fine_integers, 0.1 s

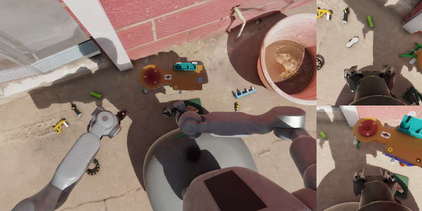R 344 24 96, 34 13 -93, 14 -99 -8, 66. L 351 297 138, 0 0 -100, 55 -83 0, 96. Camera 312 99 1142, 5 -2 -100, -32 -95 0
34437,2426,9559,-29780,-1927,-5434,6571,35090,29711,13761,30048,9100,3,9604

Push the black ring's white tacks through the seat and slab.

34667,2399,9715,-29670,-2026,-5473,6619,33529,31122,13410,29967,9415,-86,9660
